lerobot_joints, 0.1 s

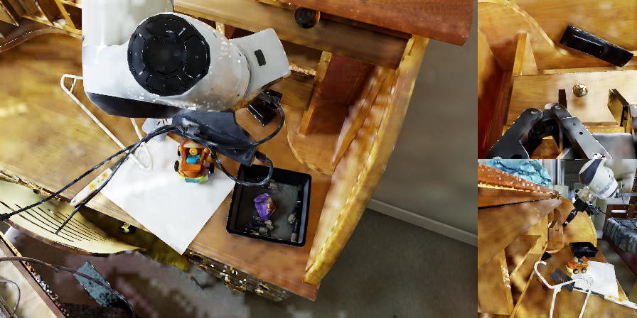R joints -12 15 4 -121 55 165 -71, 683 -98 236, 58 15 -80, -24 97 1, 43. Camera 373 -328 700, 35 30 -89, 64 -76 -1
{"j1.pos": -11.5, "j2.pos": 15.2, "j3.pos": 4.4, "j4.pos": -120.8, "j5.pos": 55.1, "j6.pos": 165.1, "j7.pos": -71.2, "grip.pos": 53}

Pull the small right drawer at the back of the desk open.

{"j1.pos": -12.2, "j2.pos": 15.7, "j3.pos": 5.0, "j4.pos": -120.1, "j5.pos": 55.8, "j6.pos": 165.5, "j7.pos": -72.4, "grip.pos": 53}
